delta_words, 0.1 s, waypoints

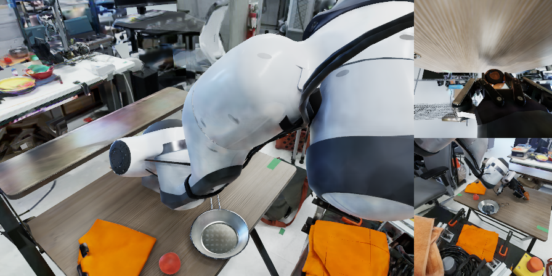R -31 523 677, 41 54 73, -87 1 49, 59. Camera 562, 0 56 83, 100 0 0

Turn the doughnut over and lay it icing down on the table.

R left 10 down 11 away 8 tipaway 1 tipleft 1 close 40
